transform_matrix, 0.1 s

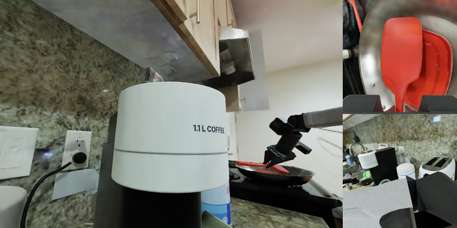R 514 -386 135, 48 -46 -75, -66 37 -65, 15. Camera 398 438 243, 65 -73 19, -75 -66 2
matrix: -0.578 -0.663 0.476 0.514 -0.807 0.375 -0.457 -0.386 0.125 -0.648 -0.751 0.135; gripper: 0.015

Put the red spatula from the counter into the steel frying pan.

matrix: -0.586 -0.664 0.465 0.516 -0.801 0.389 -0.455 -0.388 0.122 -0.639 -0.760 0.121; gripper: 0.000
